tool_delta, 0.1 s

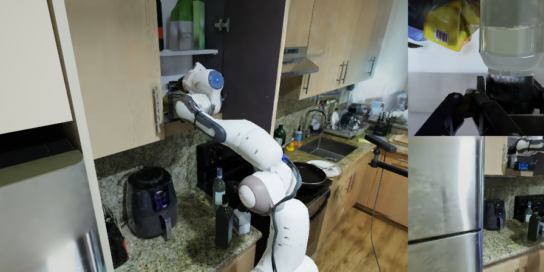R -150 210 1147, -56 22 80, -82 1 -58, 53. Camera 1019, 0 38 93, 100 0 0

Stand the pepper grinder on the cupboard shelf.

R500506504498499500460
